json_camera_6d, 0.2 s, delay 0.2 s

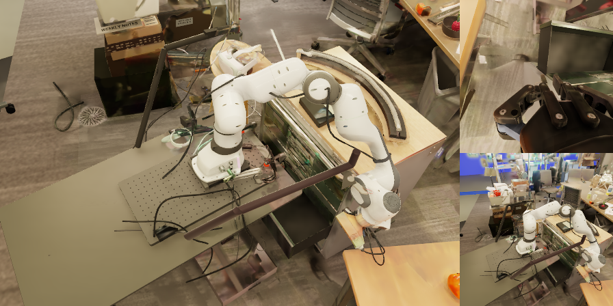R 473 306 1600, -17 44 88, -51 -81 30, 20. Camera 1239, 0 -62 -78
{"arm": {"position": [0.473, 0.306, 1.600], "rotation": [-0.844, 0.397, -0.361, -0.508, -0.808, 0.299], "gripper": 0.020}}

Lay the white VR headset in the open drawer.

{"arm": {"position": [0.527, 0.222, 1.522], "rotation": [-0.779, 0.382, -0.498, -0.551, -0.795, 0.254], "gripper": 0.020}}
